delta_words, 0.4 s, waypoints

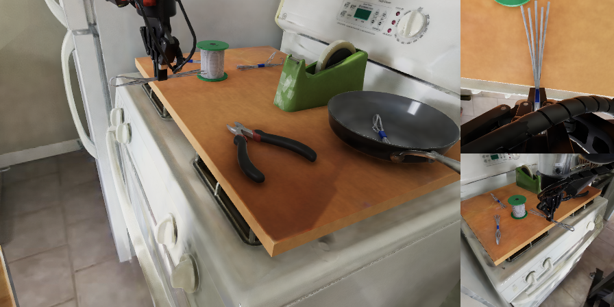R -133 230 630, -1 100 0, 57 0 -82, 8. Camera 336, 3 56 83, 100 -5 0

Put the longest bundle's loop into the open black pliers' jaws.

R right 26 up 6 near 24 ccw 31 close 8
